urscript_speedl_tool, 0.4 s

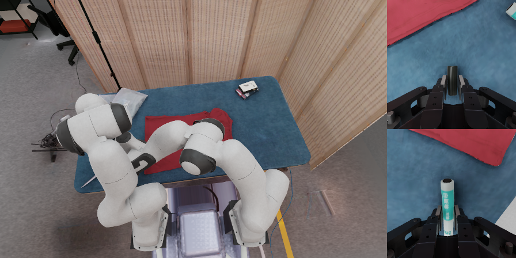R -381 1141 412, -18 98 -10, 47 0 -88, 17. L -421 1140 569, 28 95 -11, -37 0 -93, 16. Camera 1167, -1 86 51, 100 1 0

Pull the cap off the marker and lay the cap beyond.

speedl(in_tool([-0.001, 0.001, -0.006, 0.00, 0.00, 0.00]), a=5) # right
rq_move(119) # right
speedl(in_tool([0.001, 0.000, -0.006, -0.02, 0.01, 0.00]), a=5) # left
rq_move(123) # left
